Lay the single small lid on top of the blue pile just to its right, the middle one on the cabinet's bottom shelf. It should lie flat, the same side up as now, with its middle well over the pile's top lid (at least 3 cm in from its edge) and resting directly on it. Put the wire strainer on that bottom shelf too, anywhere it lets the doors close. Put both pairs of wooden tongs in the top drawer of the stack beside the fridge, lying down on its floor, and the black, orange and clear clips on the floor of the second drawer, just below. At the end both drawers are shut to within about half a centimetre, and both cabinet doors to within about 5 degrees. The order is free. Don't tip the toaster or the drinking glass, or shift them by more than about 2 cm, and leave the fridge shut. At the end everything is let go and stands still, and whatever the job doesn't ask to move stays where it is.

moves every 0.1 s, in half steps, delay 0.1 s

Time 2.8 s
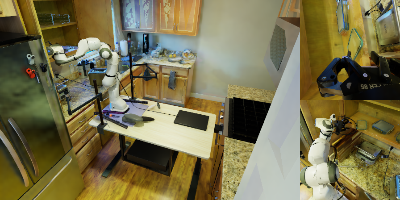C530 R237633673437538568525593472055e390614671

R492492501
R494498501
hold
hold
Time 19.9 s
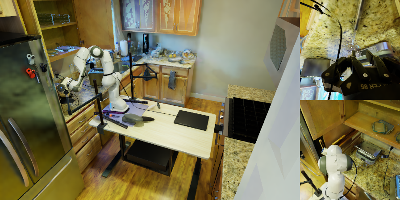C530 R275744670474570566406496467032e363620684

R514544485493506497500
R514538489495504497500
R512534490495504497500
R513532492
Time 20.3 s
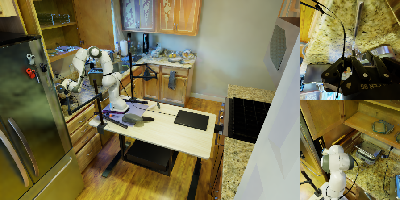C530 R275749668475573564405493471032e359622686

R513532492497502496500
R513532492497502496500
R513528494
R513522496
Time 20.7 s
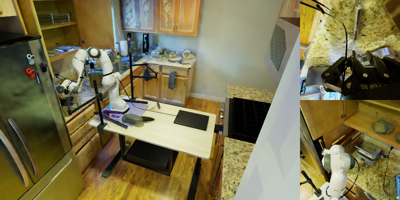C530 R275751666476574563404491473032e357623687

R512516498
R512514498
R512512498
R512512498
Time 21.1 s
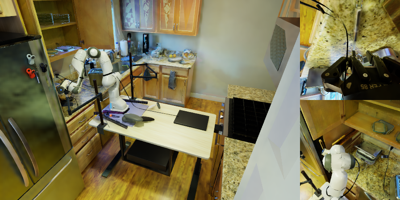C530 R275752666476574563404491474032e356624687

R510510498
R510508498
R508504501
R506502501
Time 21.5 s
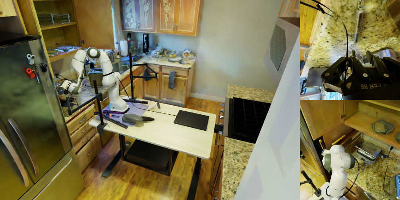C530 R276753666476574563404492473032e355624686

R506500501
R506500501
R504500501
R504500499
